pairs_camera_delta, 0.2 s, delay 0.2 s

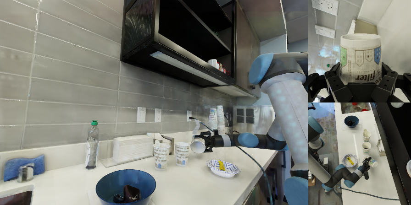R 278 266 815, -98 13 18, 17 97 20, 71. Camera 288, 5 -100 8

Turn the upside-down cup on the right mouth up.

position x=-14 y=-2 z=+3 rotation rx=-43.7 ry=+6.4 rz=+6.1 grip=-1
